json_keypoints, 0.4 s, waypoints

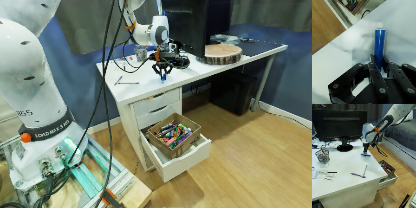R 644 104 13, -1 0 -100, -56 83 0, 20. Camera -33 -487 432, 58 59 -57, 66 -74 -9
{"arm": {"points": [645.4, 103.8, 133.0, 655.4, 86.9, 12.9, 632.9, 120.2, 13.0]}}

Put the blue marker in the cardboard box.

{"arm": {"points": [642.7, 103.8, 157.2, 648.1, 95.6, 37.2, 636.8, 112.4, 37.3]}}
